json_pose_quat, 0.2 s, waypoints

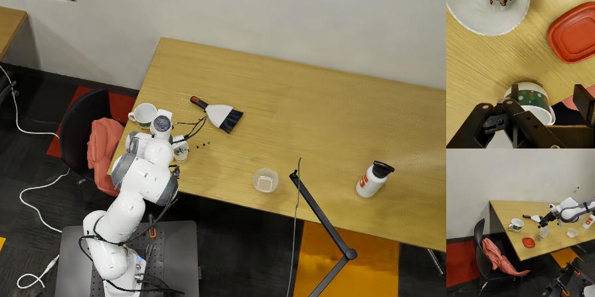R 578 -151 168, 35 16 -92, -45 89 -2, 64. Camera -403 -391 1928, 45 -3 -89, -7 -100 0
{"arm": {"position": [0.578, -0.151, 0.168], "rotation": [0.194, -0.230, 0.953, 0.038], "gripper": 0.064}}

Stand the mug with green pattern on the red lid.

{"arm": {"position": [0.605, -0.131, 0.171], "rotation": [0.153, -0.243, 0.958, 0.016], "gripper": 0.038}}
